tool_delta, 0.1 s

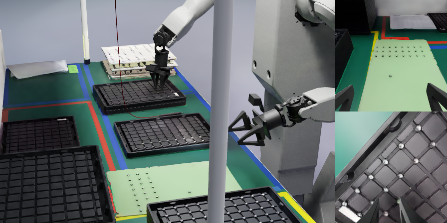R -38 809 2221, -9 98 -16, -89 -1 46, 26. L 212 701 1482, -92 32 -22, -23 0 97, 89. Camera 891, 0 39 92, 100 0 0

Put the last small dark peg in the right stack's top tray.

R531479503500500501501 L502498500500500500499
